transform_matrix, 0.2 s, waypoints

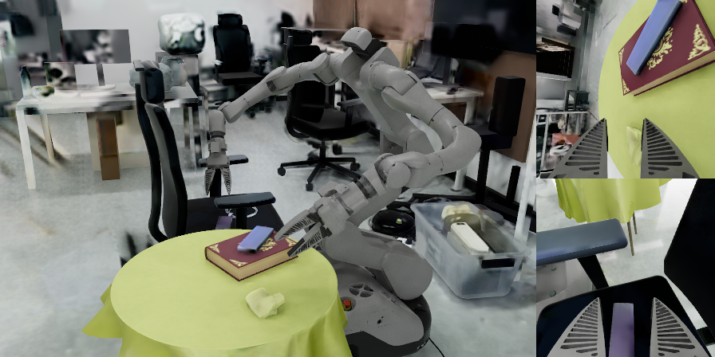R 469 -337 -72, 17 59 -79, 94 -34 -5, 82. L 510 552 115, 82 -12 -56, -57 -8 -82, 58. Camera 970 1691 748, -32 -88 -34, -94 34 0
right matrix: 0.294 0.941 0.168 0.469 0.738 -0.335 0.585 -0.337 0.607 -0.048 -0.793 -0.072; gripper: 0.082
left matrix: -0.054 -0.573 0.818 0.510 -0.989 -0.083 -0.124 0.552 0.139 -0.815 -0.562 0.115; gripper: 0.058

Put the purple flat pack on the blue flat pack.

right matrix: 0.338 0.916 0.215 0.442 0.727 -0.400 0.559 -0.370 0.598 -0.033 -0.801 -0.127; gripper: 0.084
left matrix: -0.053 -0.573 0.818 0.510 -0.989 -0.084 -0.123 0.552 0.139 -0.815 -0.562 0.116; gripper: 0.060
